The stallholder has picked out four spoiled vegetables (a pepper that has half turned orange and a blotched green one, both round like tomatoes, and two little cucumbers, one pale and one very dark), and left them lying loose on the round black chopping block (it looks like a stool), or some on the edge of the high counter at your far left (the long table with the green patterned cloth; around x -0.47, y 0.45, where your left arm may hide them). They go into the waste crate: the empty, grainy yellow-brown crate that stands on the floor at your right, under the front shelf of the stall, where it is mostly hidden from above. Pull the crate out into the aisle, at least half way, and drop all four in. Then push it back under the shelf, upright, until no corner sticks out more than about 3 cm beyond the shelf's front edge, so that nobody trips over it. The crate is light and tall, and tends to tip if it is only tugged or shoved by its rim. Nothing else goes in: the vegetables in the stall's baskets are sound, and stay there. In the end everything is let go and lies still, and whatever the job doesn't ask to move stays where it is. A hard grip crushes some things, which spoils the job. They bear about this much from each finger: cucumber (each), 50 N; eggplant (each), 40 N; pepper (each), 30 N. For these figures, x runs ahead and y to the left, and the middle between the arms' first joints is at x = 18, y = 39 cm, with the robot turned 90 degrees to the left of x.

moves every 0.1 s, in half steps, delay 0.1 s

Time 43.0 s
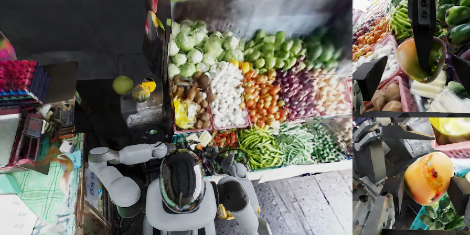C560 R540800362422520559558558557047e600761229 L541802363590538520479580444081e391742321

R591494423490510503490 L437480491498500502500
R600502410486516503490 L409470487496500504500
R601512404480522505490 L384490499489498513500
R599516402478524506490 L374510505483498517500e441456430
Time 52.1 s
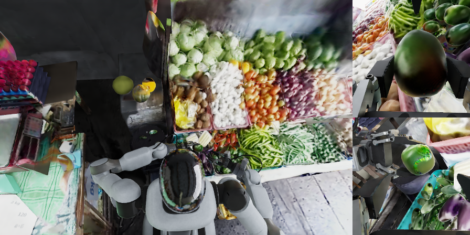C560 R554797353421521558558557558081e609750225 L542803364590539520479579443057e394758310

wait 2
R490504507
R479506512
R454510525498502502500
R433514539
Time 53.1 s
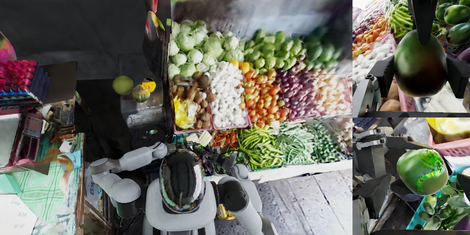C560 R537801364422521559559558557079e605760232 L542802364590539520478579443057e394758310

R485504511500500500484
R494500504500500500484
R500500502500500500484
R500500500500500500484
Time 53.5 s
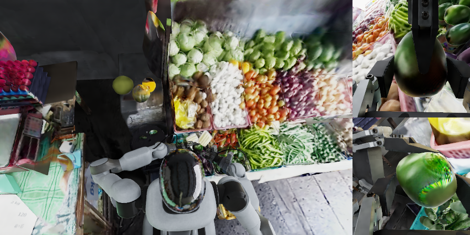C560 R535801365422521559558558557060e604762234 L542803364590539521478579443057e394758310

R502500502500500500484
R504502502500502500484
R504502502500502500484 L502500498500500500525
R504502502500502500492 L502500498500500500525
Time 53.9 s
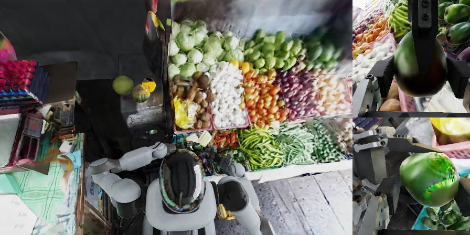C560 R535801365422520559558558557055e604762233 L542803364590539521478579443062e394758311

R514498493500500500492 L500500498500500500518
R519490483500498500492 L498504502500500502505
R547486460498500500490 L484498499
R568482441496504502490 L470490496
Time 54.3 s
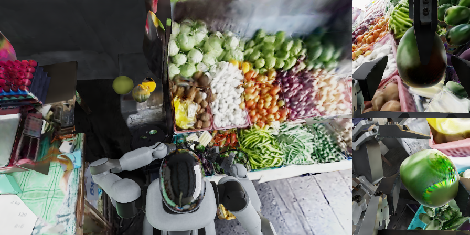C560 R540801361422521559559558556055e604758229 L541802363590539520478579443080e392756309

R586494421490510503490 L431480493
R596500409486516505490 L403470491496498502500
R597508403482522505490 L379490515489490509500
R597514401480524505490 L374506531483488513500e448454448
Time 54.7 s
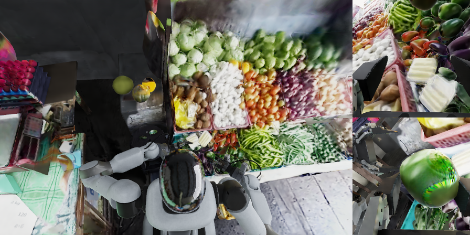C560 R560801344428524565562565544055e603744215 L523799362588543521478576439080e383748302

R595514399479524508490 L369530550477486516495e463464457
R597516399479524508490 L370542558473482518495
R597518401476524506490 L366550562473480520492
R597522401476524504490 L366544566475480520495
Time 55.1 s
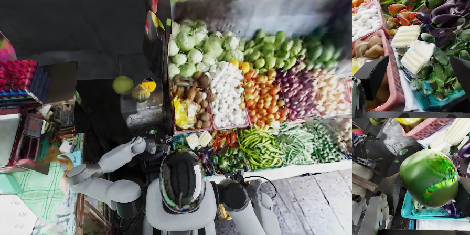C560 R579804324439532573564574522055e596729203 L497806372580557520477560423075e376741296

R593532403476520500490 L366548566473482520494
R593544403476518498490 L367546568473482520500e500500504
R588562411473516490490 L363546568473480520494e507508508
R584578416471512484490 L366546564473480518495
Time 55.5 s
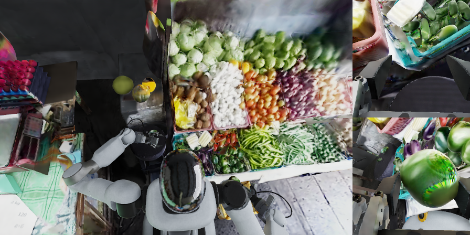C560 R598814305450547573568573499055e593720198 L471815383569571516479540411069e375738298

R571592431472504478490 L364548564473480518493
R564606439472500472490 L365544568473480518495
R547616456474494470490 L362546564473480520494
R536622465474490468490 L362548562473478520500
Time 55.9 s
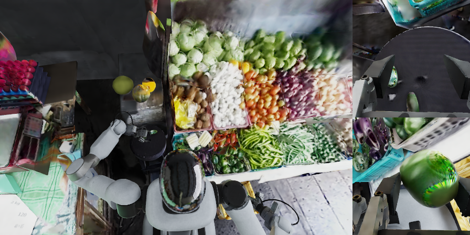C560 R612836292463570561581556485055e595720200 L446824395558581508486519403062e379739306

R528626478473488466490 L374544555475480518495e540514559
R523628480473486464490 L383542549477482516500e547510565
R519630485473484464490 L416528536483486511500
R517630487473484466490 L438518525489490509500
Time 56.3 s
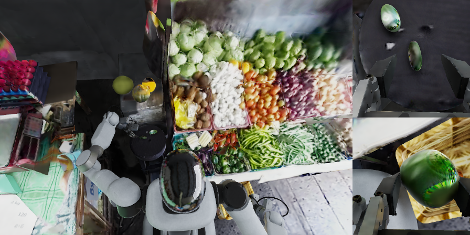C560 R620863286481589541595527485055e599730205 L425831404548588501496503400058e386740316

R516630493473484466490 L469510510494496504500
R516632495473484466490e500590550 L486504503
R512634499473484466490e492598559 L496502498
R512636501473486464490
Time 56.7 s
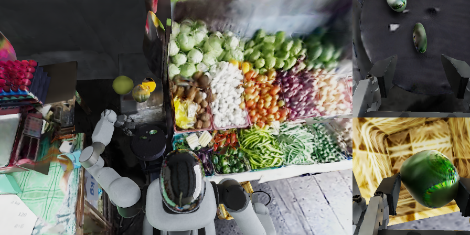C560 R627890284504598521600497493055e600746215 L421832406547588500498501400058e388740320

R506624504476488470490 Le494484504
R504612504478490474490 Le492482505
R504578500485492481490 L492500499
R496552498491494491490
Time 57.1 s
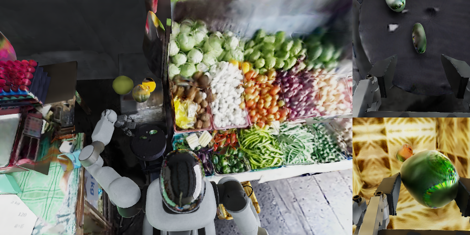C560 R629911285523597508597477503055e597762227 L421832406546589499497501400058e388738321

R500524496496498496490
R496508498
R494502500
R494502500
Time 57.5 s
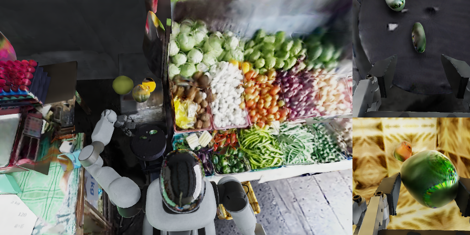C560 R630914285525597506597475504055e595766231 L421833405547588499497500400058e388738321

R494502500
R496500500
R496500500
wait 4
R498500500500500500525 L506508498500492500500
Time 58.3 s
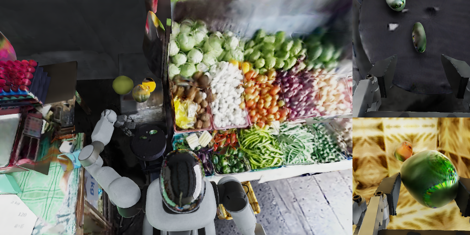C560 R630914285525597506597475504055e595766231 L421833405547588499497500400058e387738320

R498500500500500500525 L512516493500486500500
R500500500500500500519 L529544484500480498500
R500500500500500500505 L545564485500476498500
L547570484498486498500
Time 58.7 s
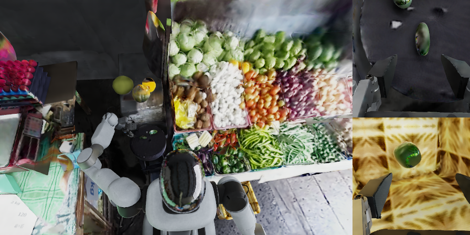C560 R629914285525597507597475504078e595766231 L425840405546588507513501401058e387741317

L542560495
L530546502
L518540497
L508524497500500500479
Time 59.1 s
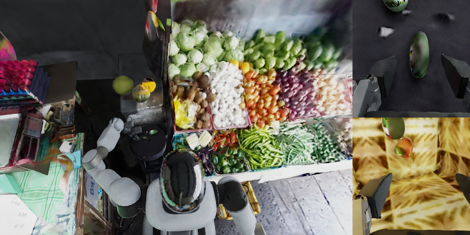C560 R629914285525597507597475504078e595766231 L431850405547588508515501401058e390745317

Re512496503 L506510496500500500479
Re512496505 L502504496498500500460
R504500500 L502504496498500500460
L502504498500500500470
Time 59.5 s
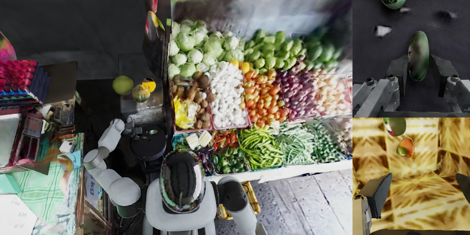C560 R629914285525597507597475505078e596766231 L432851404547588508515501401022e390746318

L504502500500500500479
L504502498500500500479
L502502498500500500479
hold
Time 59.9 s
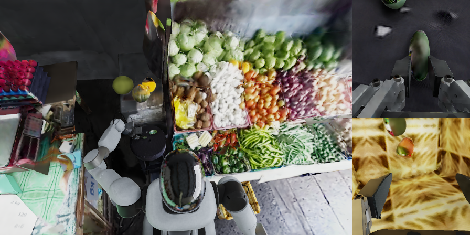C560 R629914285524597507597475504078e596765231 L432851404547588508515501401022e390746317

hold
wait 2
R498484500502502504500 L502486498502502500490
R494470500505502508500 L504472496504504498490
R490432499513506519500 L508434493512508495490
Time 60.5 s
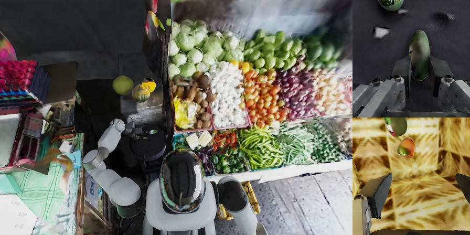C560 R628912284522597508597478503078e598761228 L432849403547588508513502401022e388745315

R484400501520510529500 L513402491517512491490
R486372501526512532500 L533378484523516488490
R479360508529514536500 L553370478525520486490
R479354508529514538494 L580380468527524484490e461478439
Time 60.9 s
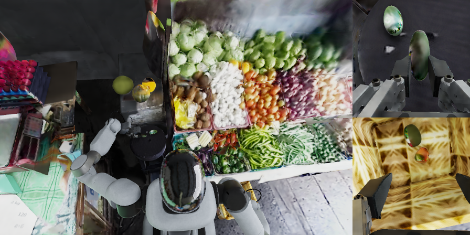C560 R622889284498597524600504492078e602745215 L436828400554583515504515401022e379739305

R481354513529514536494 L596394463529524484490e472488442
R481356515529514536493 L617422455529522484490
R477358518529514538500 L627440455529522486490
R479360520527514536495 L637464448525522486490
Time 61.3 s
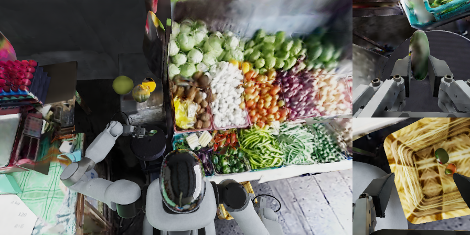C560 R616859288475586545593535485071e601727205 L457812392565572522492535407022e374737296

R478360522527516536500 L637474452523520486490
R470364528529512536495 L637482450521518488490e518544493
R466368533529510534500 L641484450521518486490e524554496
R455378547530504530495 L639480454521518484490
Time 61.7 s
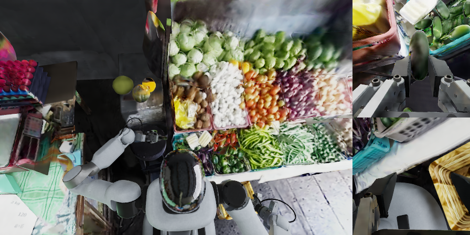C560 R609831294459565564578562487066e598718200 L484808383574563525485551416022e376743294

R442386556530498528500 L635482454521518486490
R429400573530492522495 L635484452521518488490
R422414582529488514500 L635486450521518488490
R411430595531482508495 L633484452521518486490e555568508
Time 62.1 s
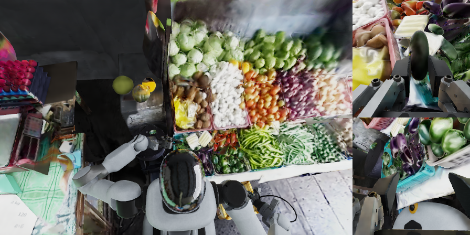C560 R596811308448543573567574504061e596719200 L512805374582552524479566428022e384754297

R403444601528478504500 L633486452521518486490e563572507
R400458606528474500495 L617484461519514487490
R400468606528472494500 L604486466517512489490
R400474606525472492495 L570496475510510493490
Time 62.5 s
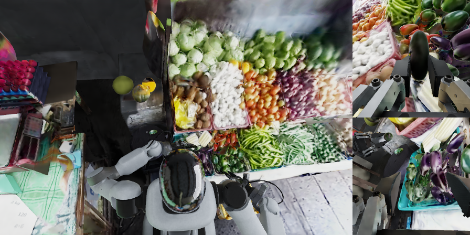C560 R577803328435530570565570530056e600730206 L536803366588541522478578441022e394764299

R400472608526470494500 L545498483506506496490
R409474597524474494500 L516500499
R418476586522476494500 L506500500
R442484558516484497500
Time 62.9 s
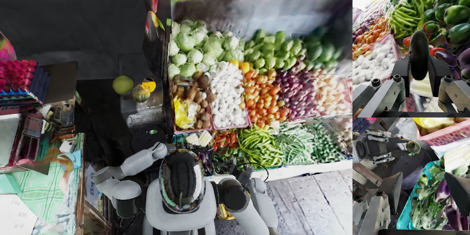C560 R559798348424523561560560552053e608743218 L542802363590539520478580443022e398768300

R465490539510490497500
R485498515
R494498506
hold
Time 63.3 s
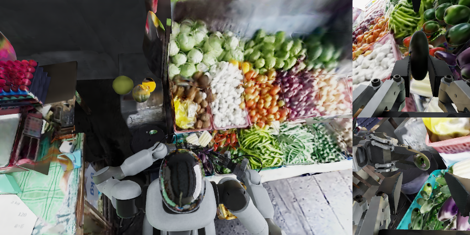C560 R554797353422521559559557557053e610749225 L542803363590539521478579443022e398768300

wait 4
R487506509
R473510520
R449516538
R432520551500500504500
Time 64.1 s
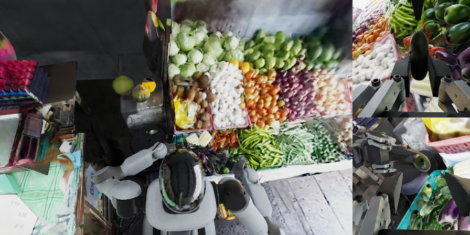C560 R549800357422522559560557557053e609752228 L542802364590539521478580443022e398767300

R439512543
R456508529
R479504514500500500460
R492500505500500500460
